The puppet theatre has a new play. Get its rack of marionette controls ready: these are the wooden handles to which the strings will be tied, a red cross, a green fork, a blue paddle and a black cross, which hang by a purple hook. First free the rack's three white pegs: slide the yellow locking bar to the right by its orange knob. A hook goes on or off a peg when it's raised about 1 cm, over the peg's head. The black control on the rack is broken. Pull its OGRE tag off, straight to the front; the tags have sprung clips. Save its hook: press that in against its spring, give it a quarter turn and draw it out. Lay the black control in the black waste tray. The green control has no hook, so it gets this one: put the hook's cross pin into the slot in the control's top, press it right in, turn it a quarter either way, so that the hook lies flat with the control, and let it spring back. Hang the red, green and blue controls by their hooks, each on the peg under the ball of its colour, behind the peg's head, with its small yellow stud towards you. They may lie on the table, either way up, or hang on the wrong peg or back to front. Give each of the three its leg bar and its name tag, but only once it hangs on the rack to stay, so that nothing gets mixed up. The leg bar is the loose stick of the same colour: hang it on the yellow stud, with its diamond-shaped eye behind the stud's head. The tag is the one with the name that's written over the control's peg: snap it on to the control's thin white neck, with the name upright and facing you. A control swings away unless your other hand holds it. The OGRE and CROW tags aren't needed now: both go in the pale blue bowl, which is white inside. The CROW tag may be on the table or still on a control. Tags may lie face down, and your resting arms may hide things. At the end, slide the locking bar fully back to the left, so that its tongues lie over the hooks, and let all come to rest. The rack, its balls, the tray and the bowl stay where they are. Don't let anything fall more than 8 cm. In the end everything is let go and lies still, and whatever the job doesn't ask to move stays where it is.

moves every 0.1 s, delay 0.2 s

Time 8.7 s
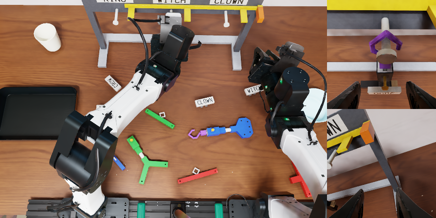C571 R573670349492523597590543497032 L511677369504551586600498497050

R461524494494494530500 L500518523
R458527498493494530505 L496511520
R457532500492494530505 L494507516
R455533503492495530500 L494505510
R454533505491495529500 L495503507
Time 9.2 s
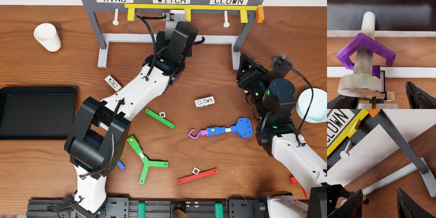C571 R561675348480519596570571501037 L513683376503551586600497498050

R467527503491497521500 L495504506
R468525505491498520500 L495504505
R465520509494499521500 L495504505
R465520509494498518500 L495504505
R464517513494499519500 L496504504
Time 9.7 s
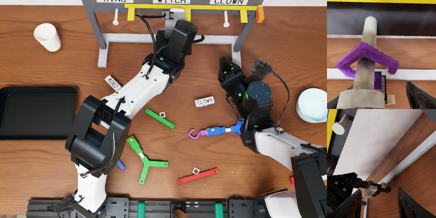C571 R547684349470517594547588499037 L513683377503551586600497498050

R460508518497499520500 L498502502
R459508519498499519500
R459512519496499519500 L500500500500501500460
R459511520496499518500 L500500500500500500460
R459510519497499518500 L499500500500500500480
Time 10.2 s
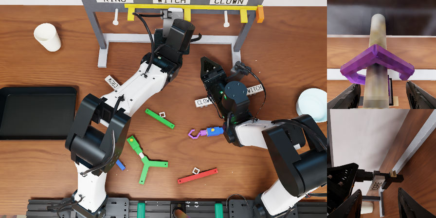C571 R534690354465515592528596495037 L512684378504551586600497497029

R467507514498499514500 L500500499500500500486
R472507512497499511500 L500500499500500500486
R474506512498499510500 L500500499500500500486
R474505512499499509500
R476507509498498507500
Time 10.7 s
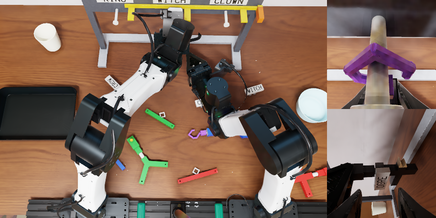C571 R523693360463512592512599492037 L512684378504551586600497497023

R479506507498498506500
R480504506499498506500
R480506505499498505500
R480507505499498504500
R480506505499498504500
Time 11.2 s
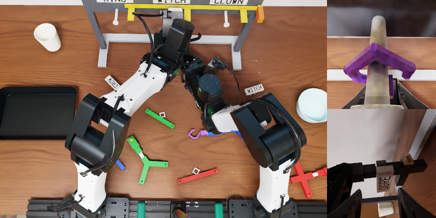C571 R519694363462510592506599491037 L512684378504551586600497497023

R481504505499498504500
R484504503499498503500
R486504502499498502500
R488505501
R488505500
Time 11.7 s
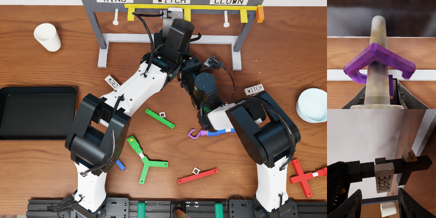C571 R517694364462509592503600491037 L512684378504551586600497497023

R487505500
R487506500
R490505500
R495504500
R498501501
hold
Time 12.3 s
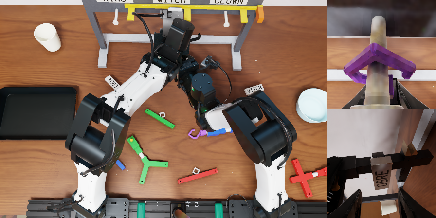C571 R514695364461510591502600490037 L512684378504551586600497497023

hold
R499502499
R499502499
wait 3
R501502505502501500500
R501502509504501500500
R500501516508501499500
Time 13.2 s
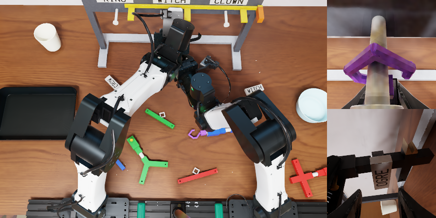C571 R513696365460510591502600490037 L512684378504551586600497497023

R499498522510501499500
R498497521509501498500
R500496517507501498500
R503494511506501498500
R504493507505501498500
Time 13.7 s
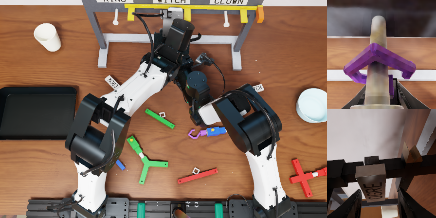C571 R510698371460503592501600498037 L512684378504551586600497497023

R505495504503500498500
R506495503503500499500
R506495503503501499500
R506495503503501499500
R504497502502500499472
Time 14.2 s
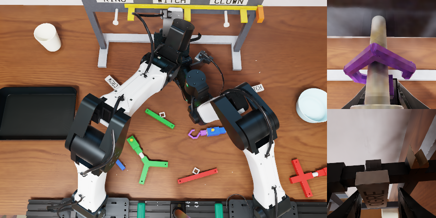C571 R510697372461500592501600500037 L512684378504551586600497497023

R502498501501500499472
R500499500501500500487
R500499500500500500488
R500499500500500500488
R500499500500500500488
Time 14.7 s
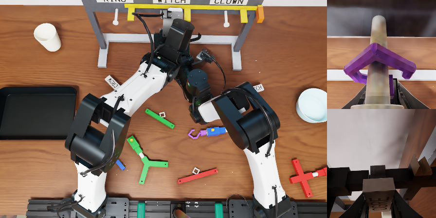C571 R511697372461499592502600502022 L512684378504551586600497497023

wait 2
R500499498
R499499495499500500490
R499499489497500500490
R498499484496500500490
R499499482495500500490
R499499481495500501490
R498499481495500501490
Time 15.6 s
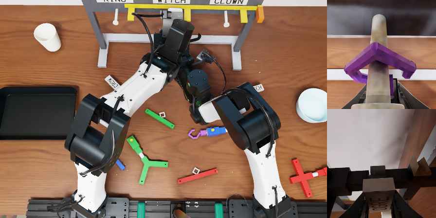C571 R512697371461501592503600500022 L512684378504551586600497497023

R499499482495501502490
R499498482495501502490
R499498483495501502490
R499499484495501501490
R500496487497501502490
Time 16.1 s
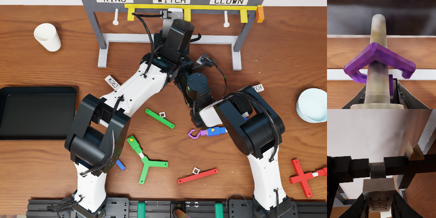C571 R511697367461505592504600496022 L512684378504551586600497497023

R500492490
R500492492
R500492492
R500492492
R500492492
R499493494
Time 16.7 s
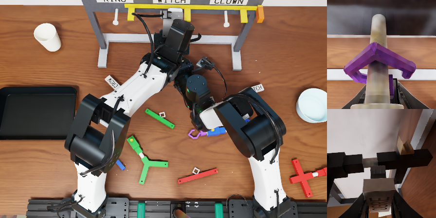C571 R511698365461507592504600494022 L512684378504551586600497497023

R500497497
R501501498
R501503499
hold
hold
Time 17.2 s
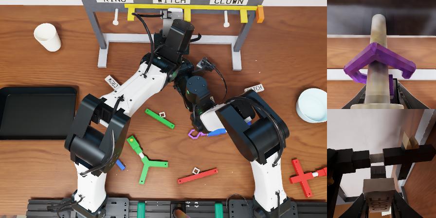C571 R511696364462507592502600493022 L512684378504551586600497497023

hold
R506498498498500501490
R513497496495501501490
R526492493492503504490
R535487493490504506490
R536487495491505507490
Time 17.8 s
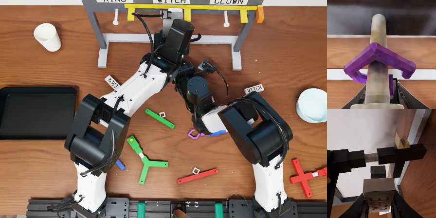C571 R514697361463513592503599487022 L512684378504551586600497497023

R536488494490504508490
R536493491488503508490
R537494491488503508490
R537491492489504509490
R537493491488503509490
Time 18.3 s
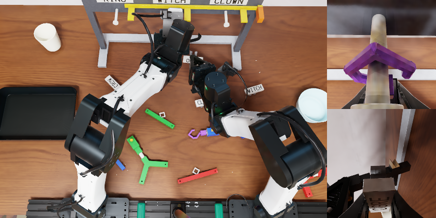C571 R531693358471527592495595470022 L512684378504551586600497497023

R536495490488503509490
R536495490488503509490 L500500501500500500522
R535496490487503509490 L500500501500500500522
R534496491488503509490 L500500501500500500515
R534494492489503509490
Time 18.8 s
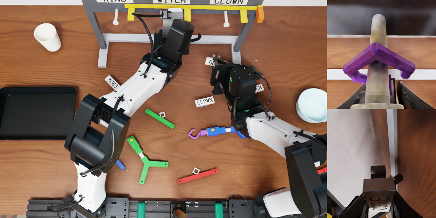C571 R548691353476544587484586452022 L512684378504551586600497497044

R534492493489502509490
R532489496491502509490
R532482500493502509490 L500501500501500500500
R533481501492502509490 L500501500503500500500
R532481501493502509490 L500502500504499500500
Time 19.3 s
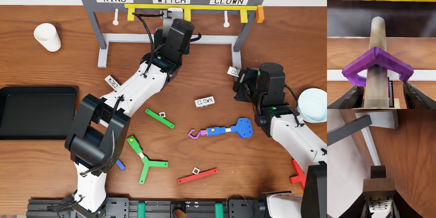C571 R565694346480561577473572436022 L512683378504551586600497497044

R533482502494502508490 L498507498506499501500
R534484500493501508490 L496514495507499503500
R534485501494501507490 L496519492507499504500
R535487502494500506490 L496519492508499505500
R536492501492500506490 L496519492509499505500
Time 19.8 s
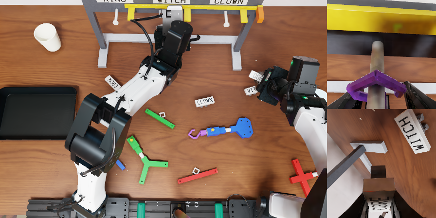C571 R582692341480572566459555427022 L512680380505537593600493497044

R535496501491500506490 L497521491509499505500
R537497502491500506490 L498522490508499506500
R539498501491500506490 L500522490509499506500
R539499502492501506490 L501521490509500506500
R540500502492501505490 L502522489508500506500
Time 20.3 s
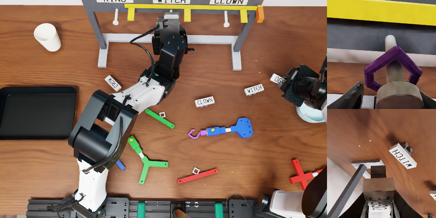C571 R597691336478582552449536422022 L510680381503516599600492498044

R541501501492501506490 L502522489508500506500
R542502501492501505490 L503521490508500506500
R543504500492501505490 L503521490508500506500
R544506499491502505490 L504521490507500506500
R544507499491502505490 L504520490506500506500
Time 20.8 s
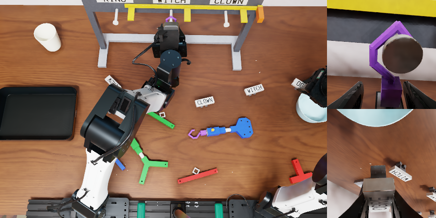C571 R612692332474589538442517420022 L510681381502496600600492498044

R544514499491502504490 L505518490504500506500
R545520498491502504490 L505516491503500505500
R536520498493502503490 L505513492501501505500
R527530499495501501490 L505511492499501504500
R519537500497500500490 L506507492499501503500
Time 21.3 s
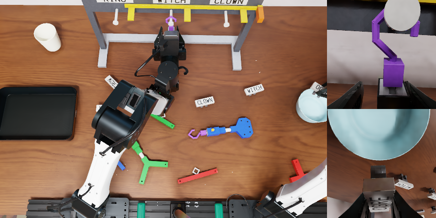C571 R627696330468591526437500422022 L510684380500486599600495499044

R513531501 L506506492
R509538498497500502490 L506507493
R506543497497500503490 L505508494498502502500
R504544496497500503490 L502507495
R502540495497500504490 L500504497
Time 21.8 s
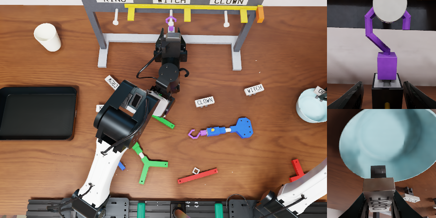C571 R631704331470592526437501423022 L511685379502486599600497498044

R503530496497500503490
R503524497498500503490
R504520497
R503518496
R503517496
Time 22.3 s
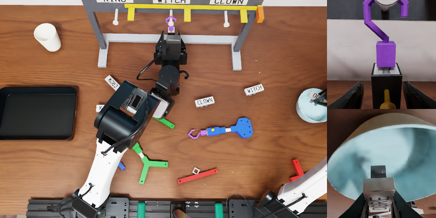C571 R631711330469592524437500422022 L511687378502487599600498498044

R503517497
R503517497 L500498500
R504517497
R503514497498500502514 L500498500500500500465
R501508498499499501511 L500498500500500500465
R500502500500499500508 L500498500500500500484
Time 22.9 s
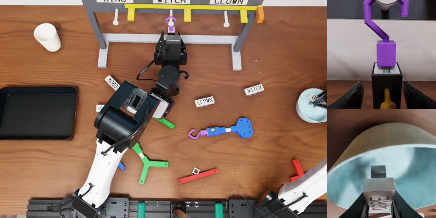C571 R631715329468592523437497423024 L511687378502487599600498498025

L500498500500500500486
L500498500500500500486
L500498500500500500486
hold
hold
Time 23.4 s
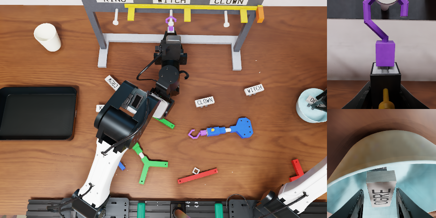C571 R632715329467592522437497422033 L511687378502487599600498498023

R500496500 L500496500
R500492500 L499492499499500501490
R500479501 L497488499498500502490
R502470502 L496484498
R505465505503500498500 L496481499
R507464507504500496500 L497481500
R505465506504500496500 L497481500
R506465506504501496500 L497483501
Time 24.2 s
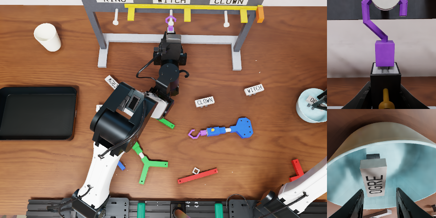C571 R631711328465592520438493422033 L510686378502492600600500498023

R505466506505501496500 L497485501
R505467506505501496500 L497485501
R505468505505500496500 L496484501
R505467506505500496500 L496484502
R505467506505501495500 L497483502
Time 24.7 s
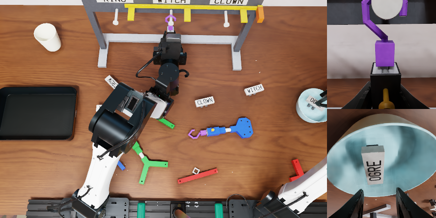C571 R631707328464592519438492422033 L510685377502492600600500498023

R505468505505501495500 L497484502
R504471504505501496500 L497484501
R504473505505501496500 L497484501
R504474505505501496500 L498485501
R504475504505501496500 L499487501
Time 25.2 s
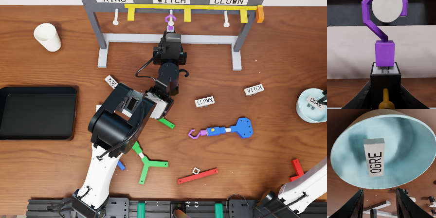C571 R631704329465592519438492422033 L510684377502492600600500498023

R504476504505501496500 L499492501
R503476504505501496500 L498496502
R503479504504501496500 L499497502
R502486502502501498500 L499497502
R501496501 L499497501
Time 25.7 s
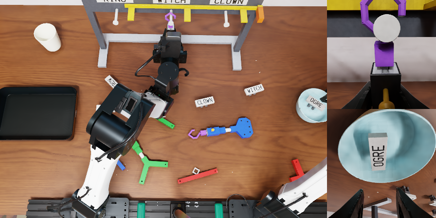C571 R632699330468592523438497422033 L510682377503490599600500497023

L499497501
R500503500 L499497501
R500503500 L499497501
R500503500 L499497501
R500503500 L499498501
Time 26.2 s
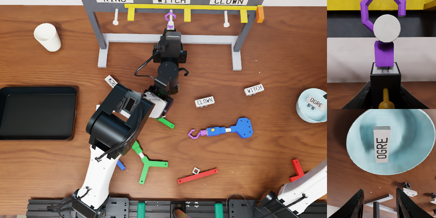C571 R632697330469592524437499422033 L510682377503490599600500497023

R500502500 L500498501
R499503500
R500503500
R500503500
R500503500
R500503500
R500503500
R499503500
R500503500
R500502500
hold
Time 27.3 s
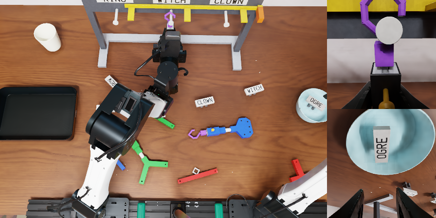C571 R632697330468592523437498422033 L510682377503490599600500497023

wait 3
L499500500500500501490
L498499500500500502490
L494498500500500504490
L491498501500500505490
L487498500500501504490
L485500499500501504490
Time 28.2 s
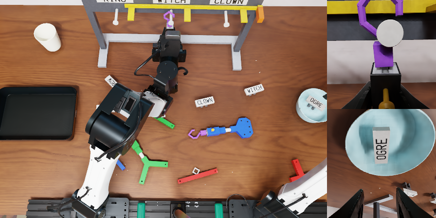C571 R632698330468592523437498423033 L509680378502489599600502498023

L487502497499501503490
L490504495498501503490
L494511495497502503490
L496516495496502503490
L496518491496501503490
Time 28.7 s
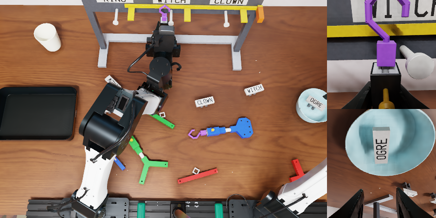C571 R632698330468592523437498423033 L505676379502486599600502498023

L497518487496501503490
R492498500501498501500 L497517477495500503490
R485496500501497503500 L498515467496500503490
R470493499502494506500 L498513463496500504490
R458489499504492508500 L504516462496501507490
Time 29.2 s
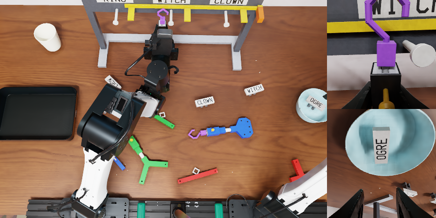C571 R632698330468592523437497423033 L503677375503486599600502497023

R452487499504491509500 L505518466496500508490
R449481500506490509500 L507520470496500512490
R449479499507490509500 L508521473495499515490
R446480498507490510500 L510521473496499518490
R460484498505493507500 L506518479496499514490
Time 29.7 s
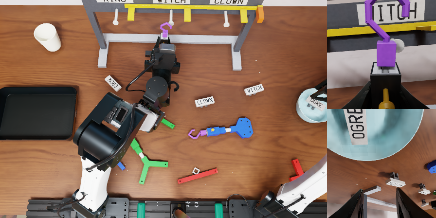C571 R618696330457588521444492417033 L506677364507486599599510495023

R460484498505493508500 L506519480496499515490
R456484497505492508500 L507519479496499517490
R448483496506490510500 L511520476496500520490
R459484496505492508500 L508518480497500516490
R460484496505493508500 L507518480497500516490
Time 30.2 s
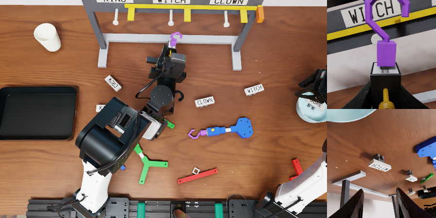C571 R603692330447582520453491412033 L511678358510487599596527494023

R457484495505492509500 L507520479497499518490
R448482495506491510500 L510521476496500520490
R460484495505493508500 L506519480496500516490
R460484495505493509500 L505518481497499516490
R457484495505493510500 L506520479497499518490
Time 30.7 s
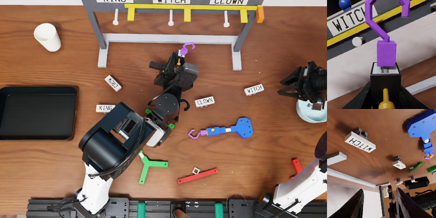C571 R589687330438576517463490408033 L516679353515488598590543492023

R449483494505491511500 L510523476496500521490
R461485494504494509500 L506521480496500517490
R462484495504494509500 L505519481497499517490
R458484494504494510500 L505520480497499519490
R450482494504493511500 L508522476496500521490
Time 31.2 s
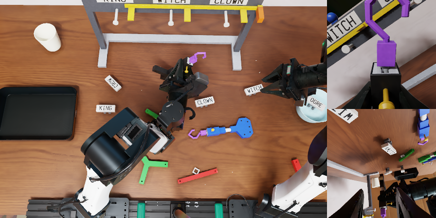C571 R576684330430570514472491404033 L521680348517490598582557491023

R462484493504495509500 L504521480496500517490
R466484494504496509500 L503519481497499517490
R467486494503496509500 L503520481497499517490
R466487494503495509500 L504521480497499518490
R468487494503496508500 L503520481497499516490
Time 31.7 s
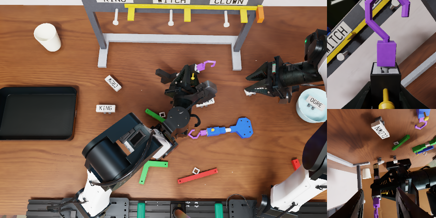C571 R563680330423563510481491402033 L525682343521493598571570490023

R475488494503497507500 L500520484497499514490
R479488493502498506500 L499520485496499514490
R483490492501498506500 L499520485496499514490
R485491492501498505500 L500518484497499513490
R486492493502498505500 L500518484497499512490
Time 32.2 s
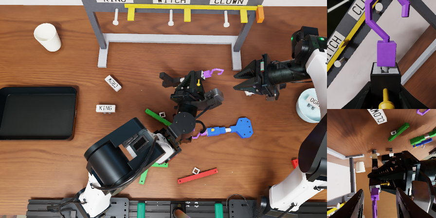C571 R555678330419559507486492401033 L529683339522496597560579490023

R485492493502498504500 L499519485497499512490
R485492493502498504500 L499519485497499512490
R487492492501499504500 L498518486497499511490
R490493492501499504500 L496518488497499509490
R492493492501499503500 L494517491497499507490
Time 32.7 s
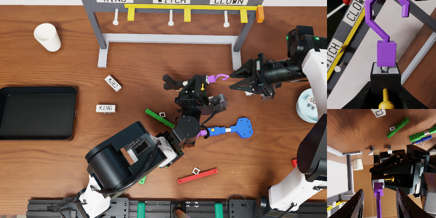C571 R552678330418557506487492401033 L531684336523497597553584490023

R492494493501499503500 L493517492496499506490
R492494493501499503500 L494517492496499506490
R492494493501499503500 L493516492496499505490
R494494494 L495513494497499504490
R496496496 L497508496
